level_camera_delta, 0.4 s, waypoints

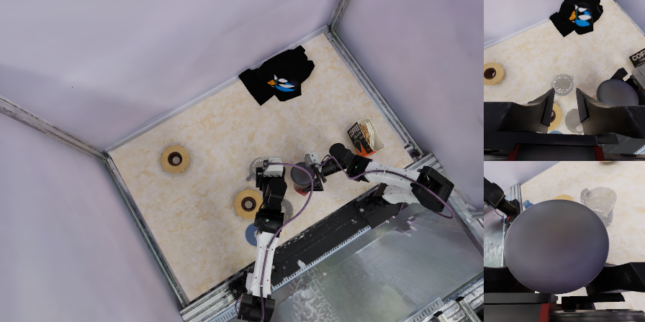R 234 1333 185, -88 35 -32, -22 28 93, 73. L 94 1219 208, -1 50 86, 100 -2 2, 46. Camera 1441, 0 98 20, 100 0 0

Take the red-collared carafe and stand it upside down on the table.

R510526493528484522459 L508546508475518509499
